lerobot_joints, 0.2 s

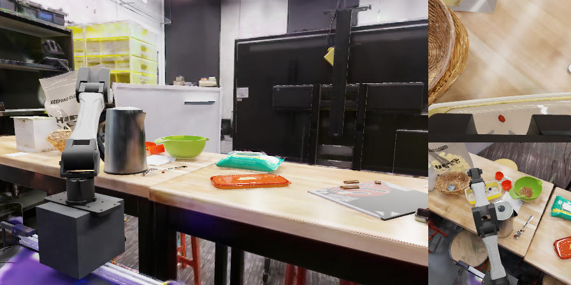R joints 40 142 124 -37 1 0, 448 372 23, 45 35 -82, 64 -77 2, 19. Camera -469 -600 252, 88 45 -14, 46 -89 2
{"j1.pos": 40.1, "j2.pos": 142.0, "j3.pos": 123.7, "j4.pos": -36.8, "j5.pos": 1.2, "j6.pos": -0.4, "grip.pos": 25}

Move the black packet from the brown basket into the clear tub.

{"j1.pos": 40.0, "j2.pos": 141.3, "j3.pos": 123.7, "j4.pos": -37.3, "j5.pos": 1.2, "j6.pos": -0.4, "grip.pos": 25}
